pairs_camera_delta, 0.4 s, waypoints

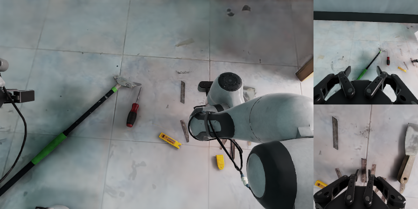R 211 62 1120, 0 36 93, 100 1 -1, 36. L -386 -31 763, 5 -12 99, 100 4 -5, 89. Camera 1090, 0 -36 -93

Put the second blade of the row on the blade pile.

R: position x=+28 y=+7 z=-24 rotation rx=+0.1 ry=-0.2 rz=+0.0 grip=+1 | L: position x=+0 y=+0 z=+0
